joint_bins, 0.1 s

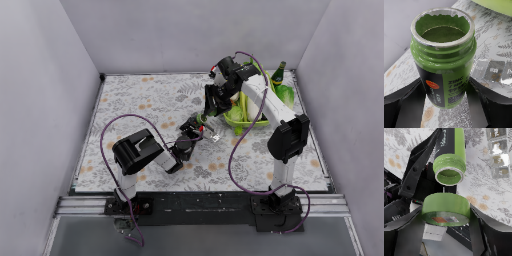R joints 27 111 113 -70 -26 19, 323 -43 213, 10 54 -84, 28 -82 -49, 49. L joints -53 111 33 77 -32 36, 347 25 106, 94 -35 -1, -29 -75 -59, 49. Camera -197 11 943, 52 3 -85, 0 -100 -3

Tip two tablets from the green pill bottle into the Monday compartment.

129 128 126 131 129 129 20 128 128 128 128 128 129 17
